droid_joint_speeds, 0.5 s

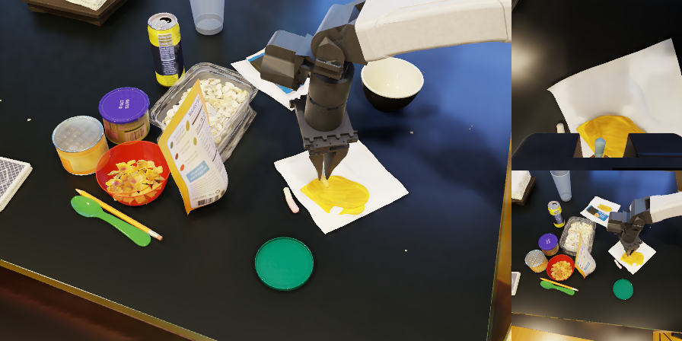R joints -5 117 91 -61 7 58, 378 -15 58, 5 -12 -99, -89 -45 1, 8. Camera 316 539 712, 19 -62 -76, -95 -30 0

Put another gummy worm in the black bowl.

[-0.34, -0.01, 0.10, -0.06, -0.06, -0.68, 1.00]
